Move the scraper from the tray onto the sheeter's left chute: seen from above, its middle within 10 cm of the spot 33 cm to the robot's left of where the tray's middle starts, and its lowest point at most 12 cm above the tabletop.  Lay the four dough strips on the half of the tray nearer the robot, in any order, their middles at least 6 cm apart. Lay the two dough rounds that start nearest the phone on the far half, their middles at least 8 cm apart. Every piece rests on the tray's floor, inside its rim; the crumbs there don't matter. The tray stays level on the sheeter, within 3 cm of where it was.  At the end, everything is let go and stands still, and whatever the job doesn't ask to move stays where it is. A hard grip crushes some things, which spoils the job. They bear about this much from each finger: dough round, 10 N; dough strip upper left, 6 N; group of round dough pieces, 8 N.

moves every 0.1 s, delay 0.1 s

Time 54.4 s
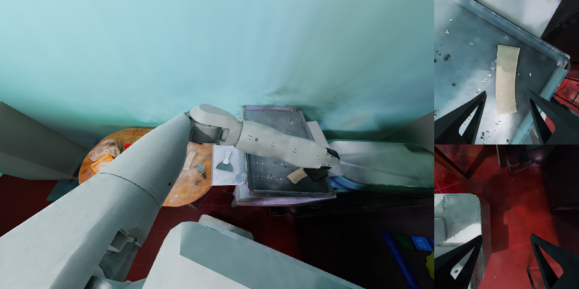C558 R597791192512594533594500466089e553640152 L606653310531594515544500410074e484586323 E518558

L460496515500497500500
L460501513499497500500e463490512
L460501512500497501500e464489510
L461498513
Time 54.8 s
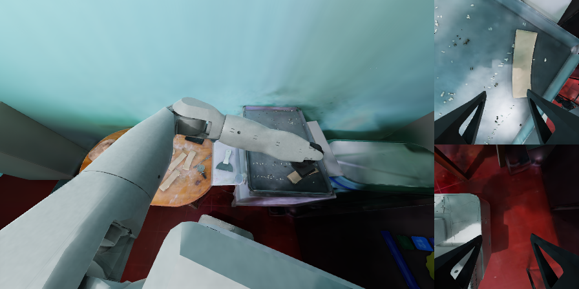C558 R597791192512594533594500466089e553640152 L590653315529594516546500411074e469583328 E518558

L464495513500497499500
L462498513500496499500
L461500514500496500500
L461499513500497500500
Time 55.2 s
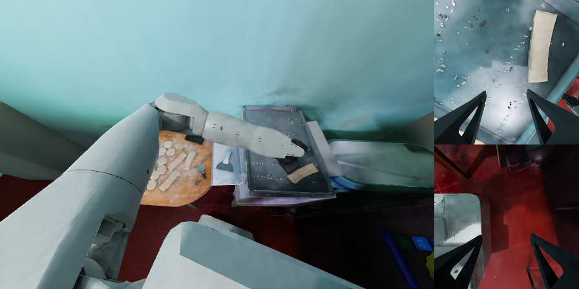C558 R597791192512594533594500466089e553640152 L576651319529594517549500413074e456581330 E518558

L461499512500497500500
L461499512500497500500
L461499512500497500500
L461499512500496500500
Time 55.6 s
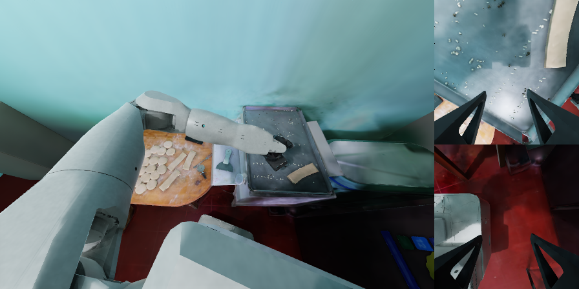C558 R597791192512594533594500466089e553640152 L564651323529594518551500414074e443580330 E518558

L461499512500496500500e460500492
L461499512500497500500e460501490
L460501510499497500500
L459503508499497500500
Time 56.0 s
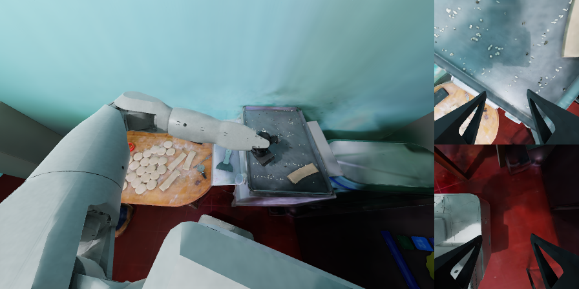C558 R597791192512594533594500466089e553640152 L549650328529594519555500416074e427578328 E518558

L460501510500496500500
L460500510500496501500
L461500510500497501500
L461501510500497500500e463500482
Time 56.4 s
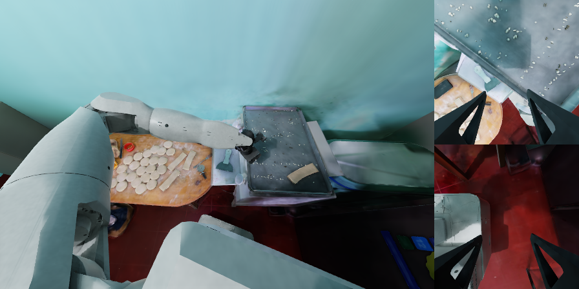C558 R597791192512594533594500466089e553640152 L536651331528594520558500418074e415577324 E518558

L460502510500496500500e463502480
L458507507499496501500
L459508506498497501500
L461506508499497500500
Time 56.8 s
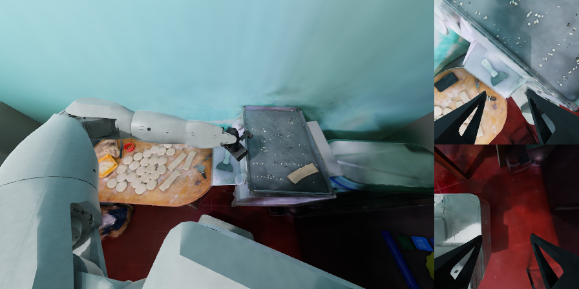C558 R597791192512594533594500466089e553640152 L522652335528594521561500420074e402577318 E518558

L461507509500496500500e469500477
L460508508500496501500e470502476
L460514504499496501500
L460515503499497501500
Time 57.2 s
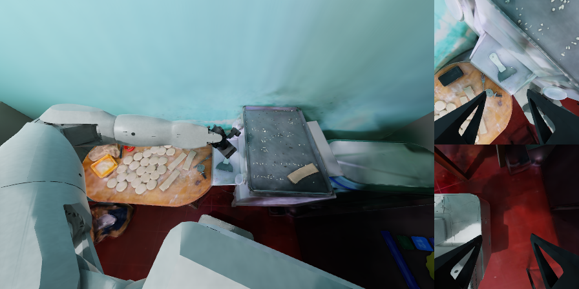C558 R597791192512594533594500466089e553640152 L508655340527594522564500423074e390576311 E518558

L462513507500496501500
L463513508500496500500
L464514507500496500500e478500478
L462517507500496501500e479501477
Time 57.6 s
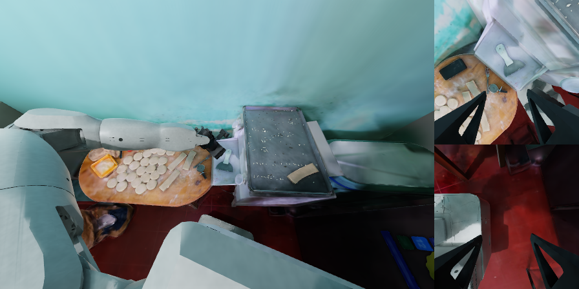C558 R597791192512594533594500466089e553640152 L494660342526594523566500425074e381574303 E518558

L461521504499496501500
L461522503498496501500
L463518505499496500500
L465516507500496500500
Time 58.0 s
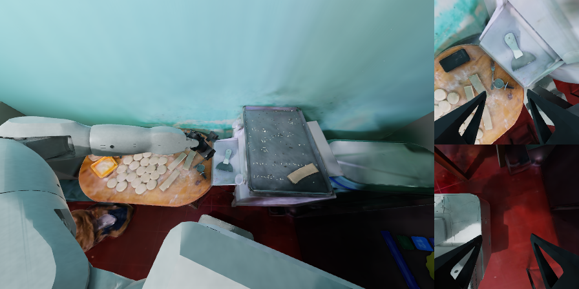C558 R597791192512594533594500466089e553640152 L481669344525594523569499428074e374574296 E518558

L464517508501496501500
L464518507500496501500e487499483
L464519504500497500500e488500482
L462521503499497500500
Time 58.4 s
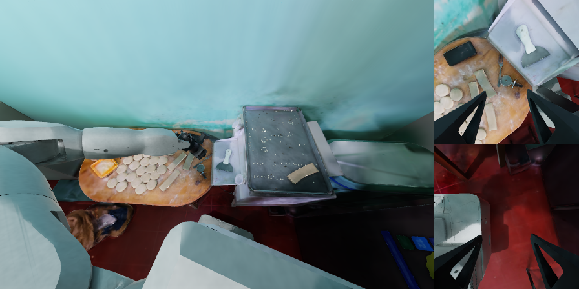C558 R597791192512594533594500466089e553640152 L470674349525593525571500430074e370573292 E518558

L459522502499496501500
L462518505500496501500
L465516507501497501500
L465516507500497501500
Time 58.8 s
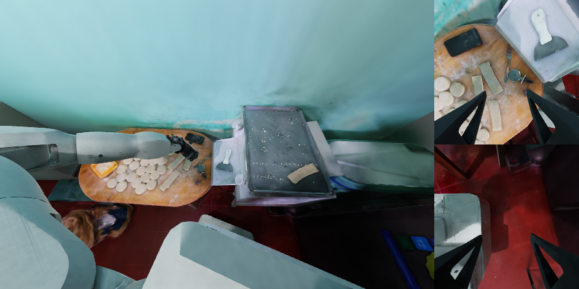C558 R597791192512594533594500466089e553640152 L457682349523594525574500433074e367572288 E518558

L465517507500497500500
L464518505500497500500
L463518505500497501500
L464517505e495502490
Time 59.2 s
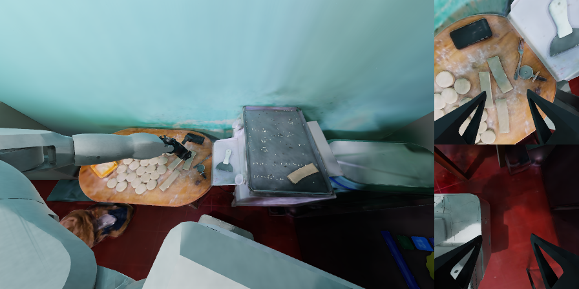C558 R597791192512594533594500466089e553640152 L445689353523594526576499435074e365572285 E518558

L465517506500498500500e496503490
L463521503500497500500
L459525500499497502500
L465523501
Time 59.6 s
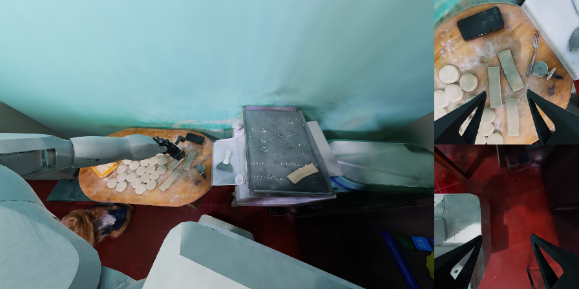C558 R597791192512594533594500466089e553640152 L432696356522594526577499437074e364573283 E518558

L473522505501498500500
L480523505
L491517502
L496516499
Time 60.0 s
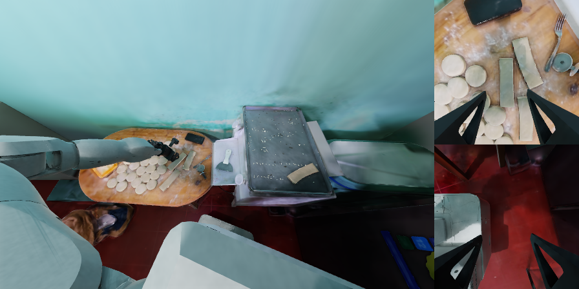C558 R597791192512594533594500466089e553640152 L421706358520594527579501439074e365576283 E518558

L498515500
L498515500
L499512499
L499507499
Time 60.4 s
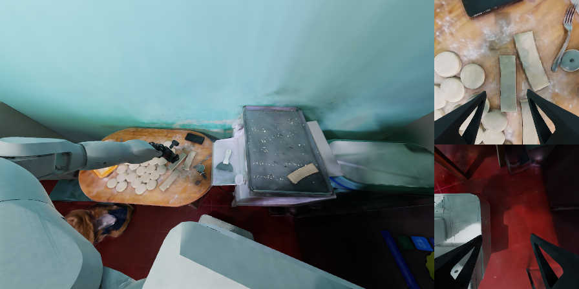C558 R597791192512594533594500466089e553640152 L420712358521594527579500439074e367579284 E518558

L500505500
L500505500
L500507499
L501508498
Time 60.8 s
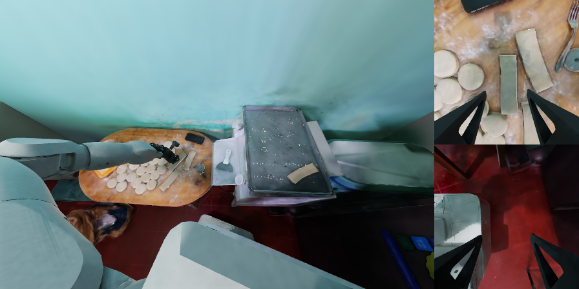C558 R597791192512594533594500466089e553640152 L420714358521594527579501439074e368580284 E518558

L501507499
L501505499
hold
hold
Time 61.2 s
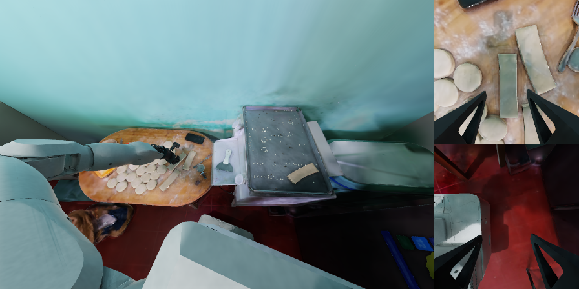C558 R597791192512594533594500466089e553640152 L420716358521594527579500439074e369582285 E518558

hold
hold
hold
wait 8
L500508497500499500486
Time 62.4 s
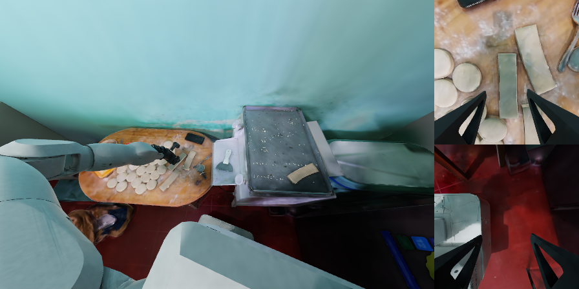C558 R597791192512594533594500466089e553640152 L420716358521594527579500438074e370583285 E518558

L500516495500499500486
L502515494499500500492
L504513495
L502511500
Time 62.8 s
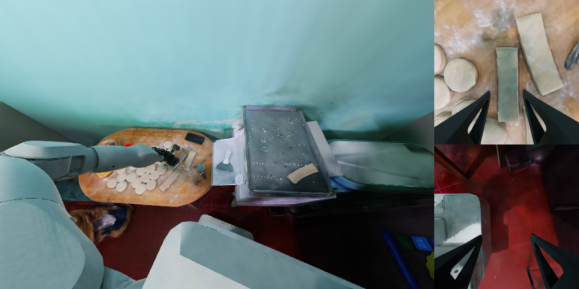C558 R597791192512594533594500466089e553640152 L420722356521594527579500439059e371585285 E518558

L501510501
L503506500
L503506498e503507497
L502506499e503508496
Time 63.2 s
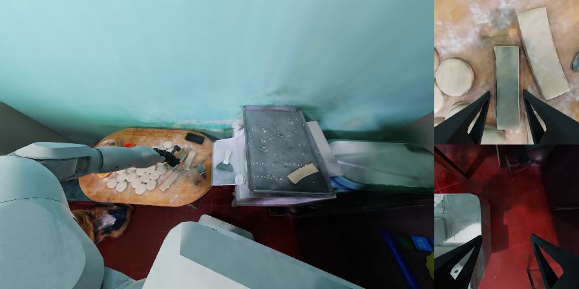C558 R597791192512594533594500466089e553640152 L420725357521594527579500439059e373588286 E518558

L500509496
L500509495
L502507499
L503504500
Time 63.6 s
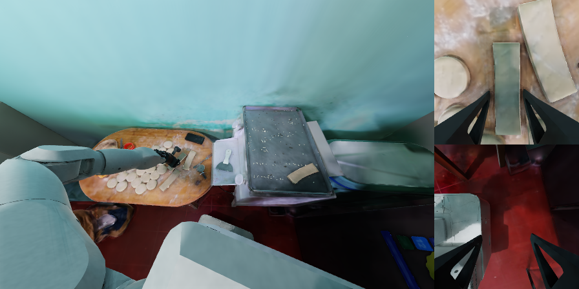C558 R597791192512594533594500466089e553640152 L419728356521594527579500439059e374590285 E518558

L503501500
L503501500
L503501500
L503501500
L503501500
L503501500
L503501500
L503501500
L503501500
L503501500
L503501500
L503501500
L503501500
L503501500500499500481
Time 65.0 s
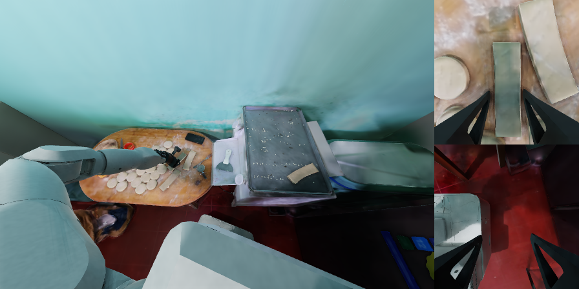C559 R598793189512594533594500466089e554643149 L421731353521594527579500439059e375593282 E518558

L503501500500499500481
L505501498499500499491
L505501497
L506501497
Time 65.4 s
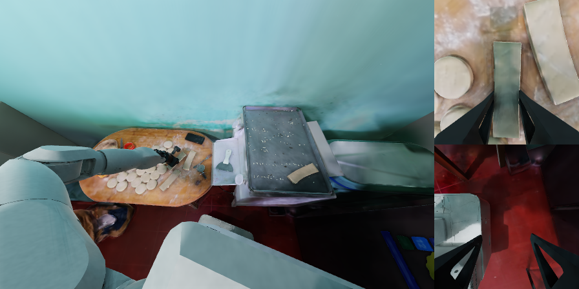C559 R598793189512594533594500466089e554643149 L420731354520594528580501440041e375593282 E518558

L506501497
L506493497
L506486497
L503477499
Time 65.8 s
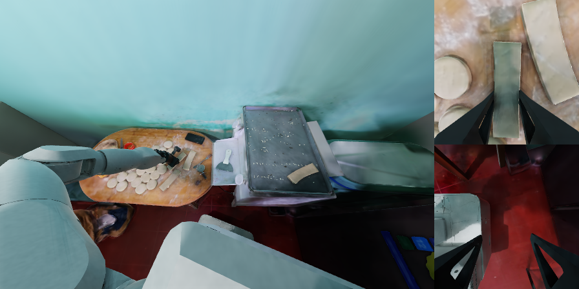C559 R598793189512594533594500466089e554643149 L422730353521594527579500439041e375593282 E518558

L493472503
L489471506
L491472508
L495481505
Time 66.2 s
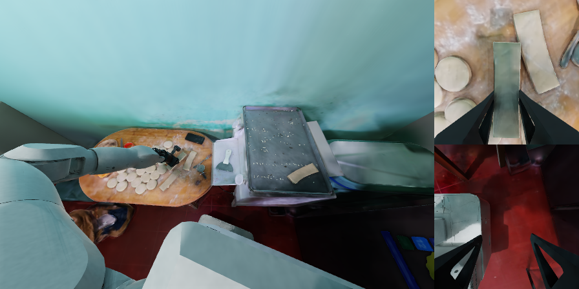C559 R598793189512594533594500466089e554643149 L422722351521594526579499439041e371588280 E518558

L497490504
L496495504
L497496503
L497495503
L497496503
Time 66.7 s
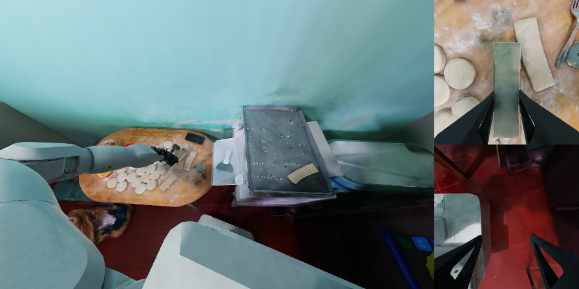C559 R598793189512594533594500466089e554643149 L422720352522594526579499439041e370586280 E518558

L498496503
L498496503
L498497502
L499498501
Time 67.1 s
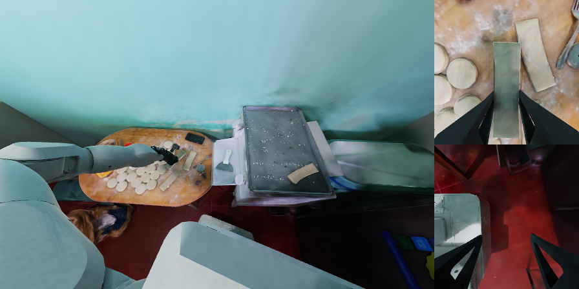C559 R598793189512594533594500466089e554643149 L421720353521594526579499439041e370585280 E518558

hold
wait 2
L509491499
L518484498500501500500
L533472499501502499500
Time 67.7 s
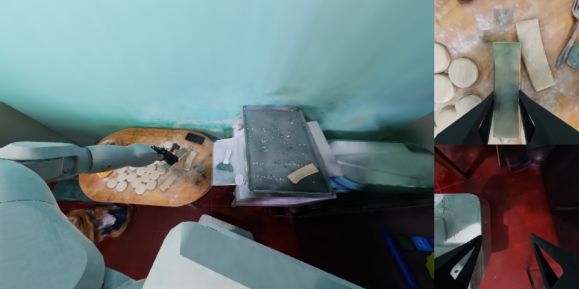C559 R598793189512594533594500466089e554643149 L424717352521594526579499439041e369584280 E518558

L540465500501502500500
L546460499500503499500
L547460498500504499500
L546460498500504499500
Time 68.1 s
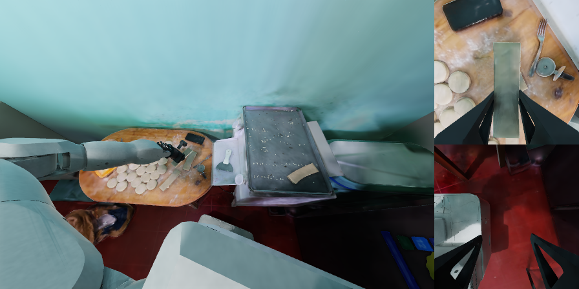C559 R598793189512594533594500466089e554643149 L439705351521594526578500437041e369581281 E518558

L545460497500503499500
L546460497501503499500
L547460498501504499500e505503505
L547461497500505500500e507506507
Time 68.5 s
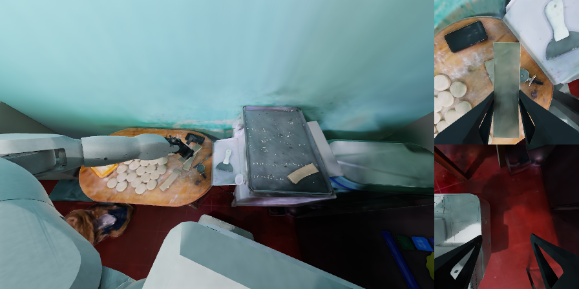C559 R598793189512594533594500466089e554643149 L458687350522594525575500433041e370580284 E518558

L549464494500505499500
L550469487498505499500
L551464494499505499500
L545465500501505499500
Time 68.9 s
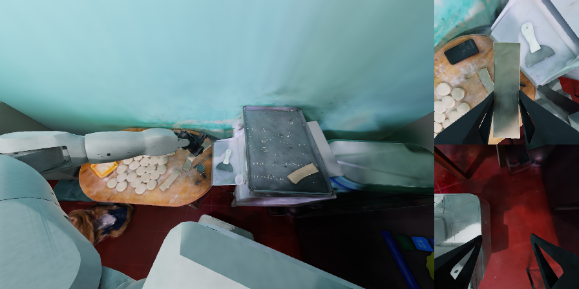C559 R598793189512594533594500466089e554643149 L475674347522595523571500430041e373582287 E518558

L540471500501504498500
L535478497500503499500
L535481497500504499500
L537483495500504499500e519499521
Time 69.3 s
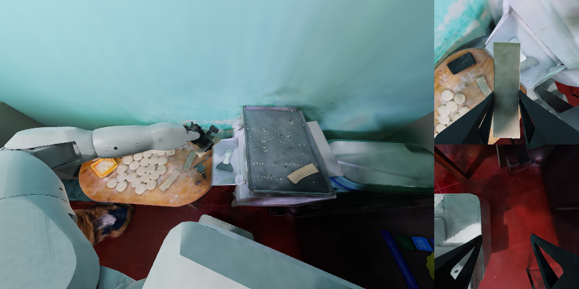C559 R598793189512594533594500466089e554643149 L488664347524595522568500426041e379584293 E518558

L539481498501503499500e521497524
L540480500501503499500e523498525
L545479501501504498500
L542484499501504499500
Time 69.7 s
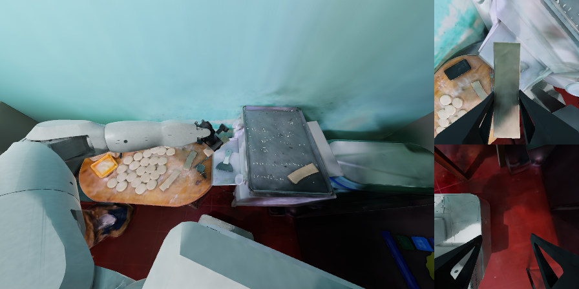C559 R598793189512594533594500466089e554643149 L502658346525594522565500424041e387585300 E518558

L540490496500504499500
L540494495500504499500e529496525
L540495497500503500500e530491527
L543490502501503499500e534491528
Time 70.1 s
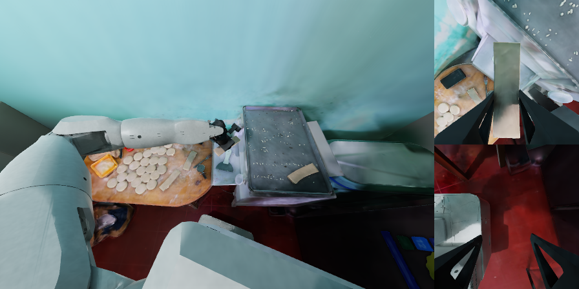C559 R598793189512594533594500466089e554643149 L513657343525595519562499421041e396587307 E518558

L547487504502503498500
L545491501502503498500
L541499496500503499500
L540502495499503500500e536491522
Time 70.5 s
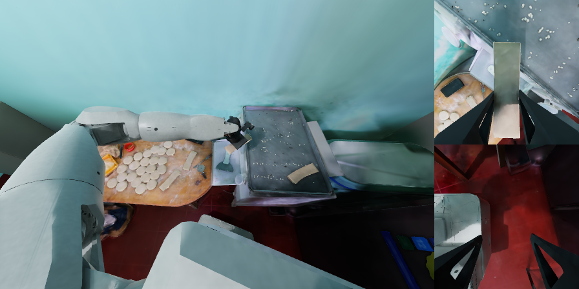C559 R598793189512594533594500466089e554643149 L529653344527594520559500419041e409586315 E518558

L540501495500504500500e537485523
L543494501501503499500e539485522
L547488504502503498500
L544493499501503499500
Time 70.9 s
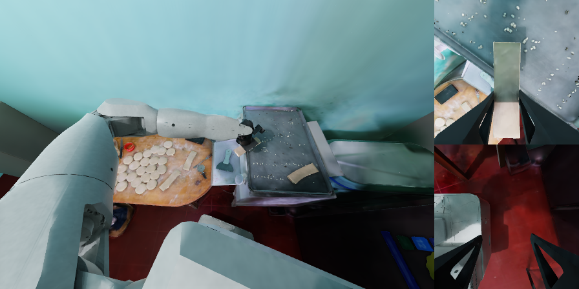C559 R598793189512594533594500466089e554643149 L545654343528594519556500417041e423584322 E518558

L541500495500503500500
L540502494500503500500e538494511
L539501494500503500500e538491511
L541496497501503499500
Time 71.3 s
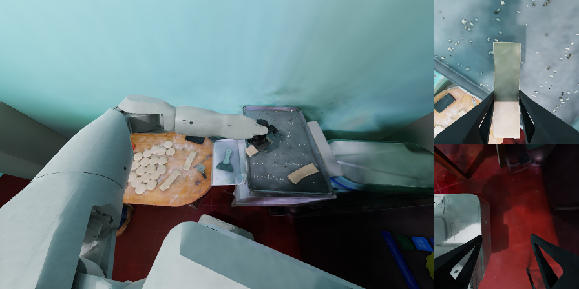C559 R598793189512594533594500466089e554643149 L558657340527595517553500415041e438584326 E518558

L544492500501503498500
L542497497
L540499494500503500500
L540499494e539494503
